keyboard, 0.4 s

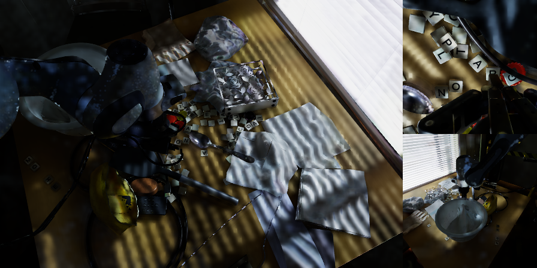R -137 739 367, 1 100 0, -97 1 24, 0. Camera 768, -3 89 46, 100 3 0

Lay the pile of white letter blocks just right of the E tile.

> x1
